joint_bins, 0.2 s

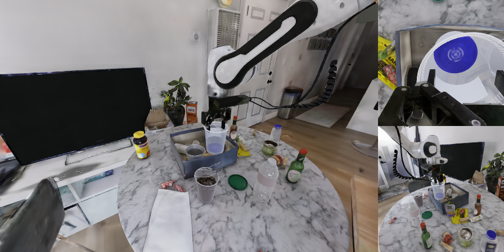R joints 2 28 2 -99 -2 128 26, 662 45 220, -2 -1 -100, 37 93 -2, 79. Camera 330 532 530, 65 -61 -44, -69 -72 -3

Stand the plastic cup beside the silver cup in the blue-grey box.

128 136 128 126 127 139 129 254
